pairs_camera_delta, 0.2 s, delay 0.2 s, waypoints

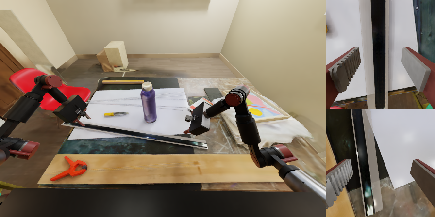R 135 99 623, -38 45 81, 30 -77 57, 70. L -498 80 710, 18 70 69, -18 72 -67, 50. Base. Head 0 47. Camera 659, 0 -68 -73

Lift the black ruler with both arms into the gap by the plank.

R: position x=+69 y=+57 z=+3 rotation rx=-7.7 ry=+4.4 rz=-10.6 grip=+1 | L: position x=+0 y=+0 z=+0 rotation rx=-0.1 ry=+0.0 rz=-0.1 grip=+1 | base forward=+0 left=+0 turn_left=+0.0 | head pan=+0.0 tilt=-0.1
